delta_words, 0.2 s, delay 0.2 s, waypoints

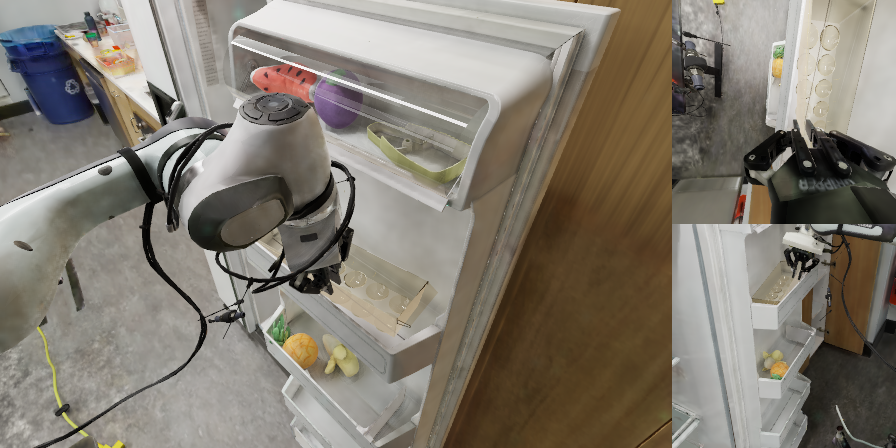R -26 499 428, 11 98 17, 61 -20 77, 18. Camera 915, -2 65 76, 100 3 0

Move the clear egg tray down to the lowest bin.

R right 8 down 13 away 3 tipnear 1 close 1
